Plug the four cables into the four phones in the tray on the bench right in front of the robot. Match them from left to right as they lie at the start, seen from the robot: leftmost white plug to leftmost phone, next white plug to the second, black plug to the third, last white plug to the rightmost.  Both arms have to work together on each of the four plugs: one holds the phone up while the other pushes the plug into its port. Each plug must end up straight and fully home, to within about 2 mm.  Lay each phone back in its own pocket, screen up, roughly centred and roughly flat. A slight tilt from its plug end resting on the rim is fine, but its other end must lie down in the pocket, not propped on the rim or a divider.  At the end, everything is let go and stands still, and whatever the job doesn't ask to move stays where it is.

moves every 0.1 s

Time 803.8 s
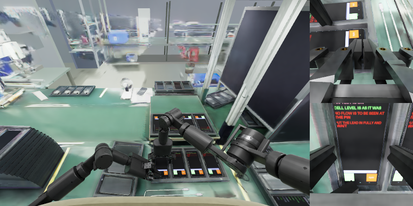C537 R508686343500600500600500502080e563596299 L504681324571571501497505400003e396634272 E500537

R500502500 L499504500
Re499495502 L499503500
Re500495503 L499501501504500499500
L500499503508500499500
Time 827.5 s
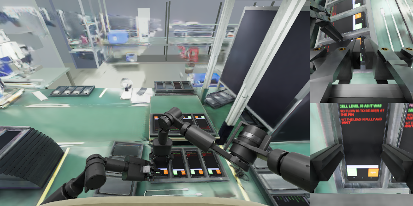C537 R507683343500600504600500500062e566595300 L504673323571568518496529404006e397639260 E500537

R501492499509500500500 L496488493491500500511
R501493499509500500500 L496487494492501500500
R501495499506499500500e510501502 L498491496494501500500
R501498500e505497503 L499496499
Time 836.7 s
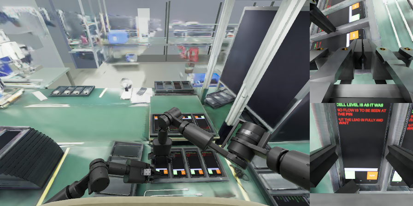C537 R508685343501600500600499503076e563592301 L505682324572567518496530405003e395639259 E500537

L501497502
L501495502
L501494502
L500494502
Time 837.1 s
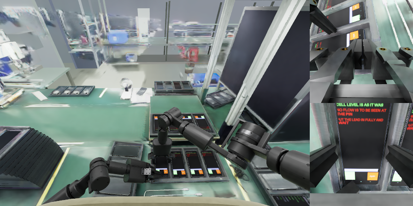C537 R508685343501600500600499503076e563592301 L505681324571568518496530405003e395639259 E500537

L500494502
L501494502
L501494502
L500494502
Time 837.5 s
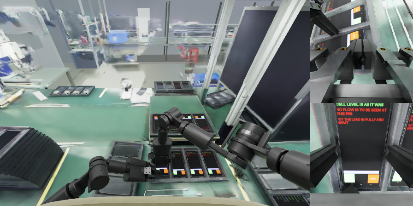C537 R508685343501600500600499503076e563592301 L505679324571568518496530405003e395639260 E500537

L500494502
L500493502
L500493503
L500494503
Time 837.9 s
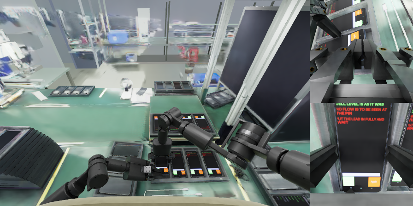C537 R508685343501600501600499503076e563592301 L505676325571568518496530405003e396638261 E500537

L500494503
L500493503
L500496502
L500498502
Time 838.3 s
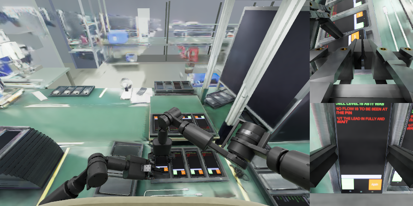C537 R508685343501600501600499503076e563592301 L505675325571568518496530405003e396638262 E500537

R500500500500500500488 L500499502
R500499500500500500488
R500499500500500500490 L501500499
R500499500500500500492 L501499497
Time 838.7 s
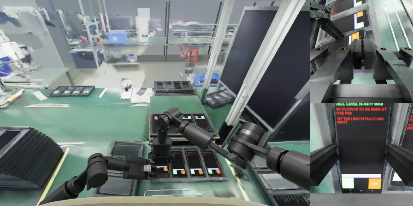C537 R507685344500600501600500502074e563592301 L505674326571568519496531405004e396638262 E500537

R500499500499500500492 L500499496
R501500500499500500492 L500500495
R500499499 L500500495
L500499496
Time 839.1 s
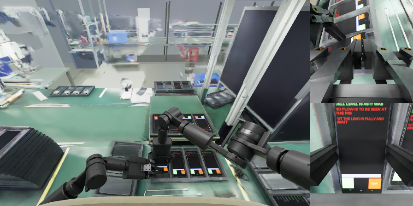C537 R507685343500600500600500502074e563592301 L505673325572567520497532405004e396638261 E500537

R500495499504500500490 L499494495496500500514
R500492499508500500490 L497490493493500500514
R501491499509499500490 L496488493492500500511
R502491499508500500490 L496488494491500500500
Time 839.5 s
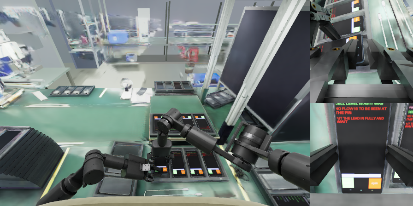C537 R506682343499599511600501502074e568597300 L503669322571569513496522403016e396637264 E500537

R501494500506500500490 L497491496494500500500
R501498500 L498496498
hold
hold
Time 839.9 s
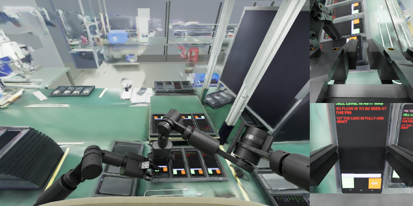C537 R506681343499599514600500502074e571599301 L503667322572569511496519402016e396637266 E500537

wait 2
R504499501500502500490e503500501
R516499504500506501490e515503503
R532499507501512501490e531506506
R548498506501516501490e545507507
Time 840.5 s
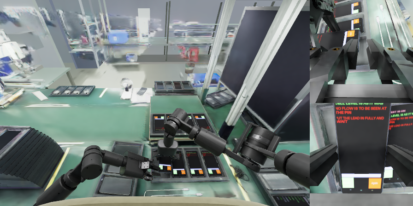C537 R516680345500599516599502488074e580600302 L503667321572569511497519402016e396637266 E500537

R559497502501518502490e556506505
R568498497501521501490e563505502
R572497489500521500490e564501497
R572496481500519499490e564498493
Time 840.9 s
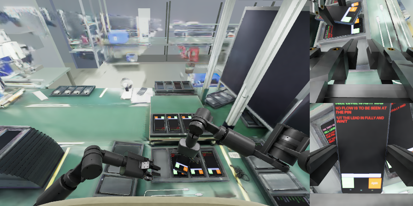C537 R543678342503599517591504459074e604601302 L503667321572569511496519402016e397637266 E500537

R568496477500517498490e559496490
R559496475499514498490e550495488
R546496478499510498490e538495489
R528498486500506499490e523496493
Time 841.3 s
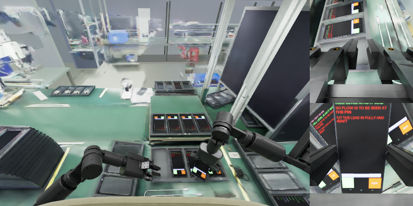C537 R565676333509598515582502442074e623599298 L503667321572569511496519402016e397637266 E500537

R511499494e509498497
R502500499
hold
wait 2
L508504498498500500500e505500501
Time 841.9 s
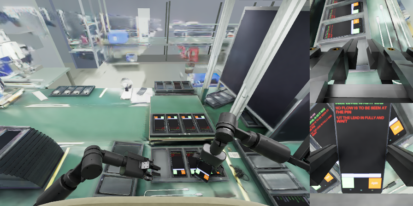C537 R568676332509598515581501441074e625599297 L503667321572569511496519402016e397637266 E500537

L529513492494498499500e518500502
L551523484491496499500e532499501
L565526477490496500500e542497500
L566524474491496501500e544495500
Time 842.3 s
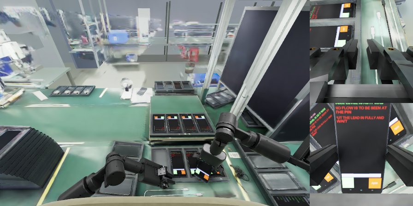C537 R568676332509598515581501441074e625599297 L524677314571570505503504400016e410636266 E500537

L556517476494497501500e538494500
L536509484497499500500e524495499
L514503494e510498500
L503501499
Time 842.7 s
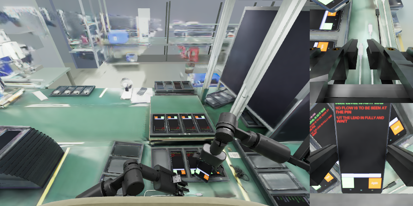C537 R568676332509598515581501441074e625599297 L538680308571570503504500400016e419634266 E500537

hold
hold
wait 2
R500500500500505500490 L501501501
R500500499500509500490 L501502501
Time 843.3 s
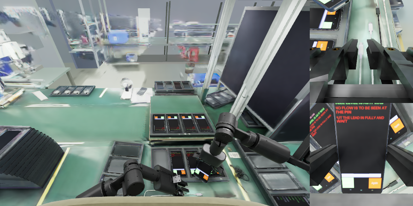C537 R567676331509599514578501438074e625599297 L538681308571571503504500400016e419634266 E500537

R499500499499509500490 L501503501
R500500500499508500490 L502502501
R500500500500508500490 L501503501
R500500500500509500490 L501503501
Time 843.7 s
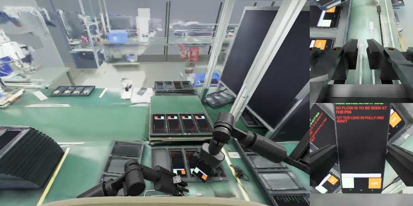C537 R567676331511599512571501430074e623600297 L538682308571571503505500400016e419634266 E500537

R500500500500509500490 L501503501
R499499500500509500490 L502503501
R499500500500513500490 L501502500
R500500500500517500490
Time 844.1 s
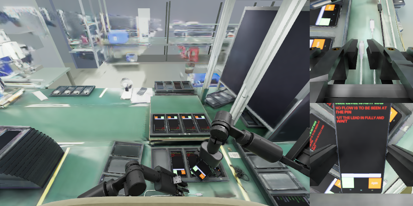C537 R567676331513599510555501417074e620602297 L538684308571571503505500400016e420634266 E500537

R500500499500518500490
R499500499500518500490
R499500500500518500490
R499500500500518500490
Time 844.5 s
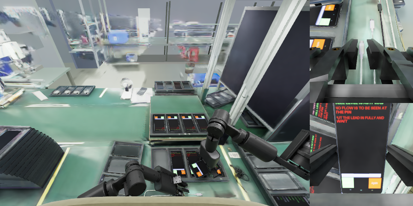C537 R567676331515599507533501406074e617603298 L538684308571571503505500400016e420634266 E500537

R500500500500510500490
hold
hold
hold
L501501501
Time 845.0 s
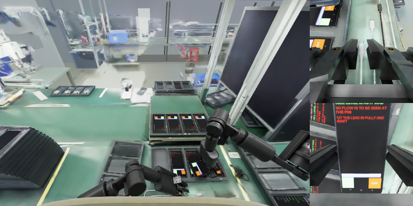C537 R567676331516599506525502403074e616604298 L538684308571571503504500400016e420634266 E500537

L502502501
L502503501
L502503501
L499504500
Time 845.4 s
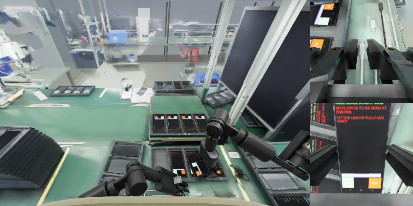C537 R567676331516599506525502403074e616604298 L539685309571571503504500400016e420634266 E500537

L497506498
L498504499500501500490
L500502500500501501490
L500501500500500501494
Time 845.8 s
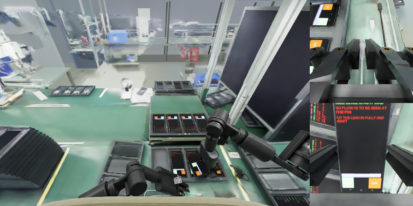C537 R567676331516599506525502403074e616604298 L539685308571570502503500400009e420634266 E500537

hold
L500494500
L501488500
L502486500
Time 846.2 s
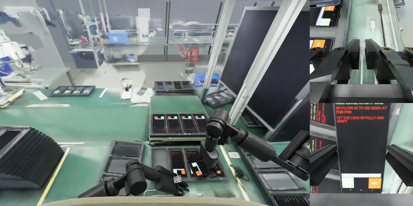C537 R567676331516599506525502403074e616604298 L539683309570571503504500400009e420634267 E500537

L501486501
L501486500
L501488500
L501494500
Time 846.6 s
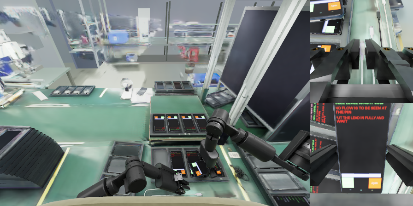C537 R567676331516599506525502403074e616604298 L539678309570571503504500400009e421633268 E500537

hold
hold
hold
L501496509500496500500e501498503
L502488529500487500500e504495509
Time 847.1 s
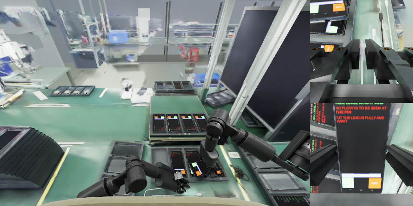C537 R567676331516599506525502403074e616604298 L539677312570571506510499401009e422632269 E500537

L504481543500482500500e506492514
L504482536501486500500e506492512
L502491517502494500500e503497505
L500498503
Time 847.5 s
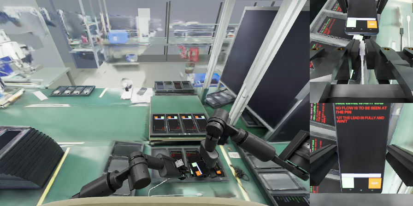C537 R567676331516599506525502403074e616604298 L540671324568571518526500403009e424630273 E500537

hold
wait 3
L502500501
L503500502501501499500
L502500501
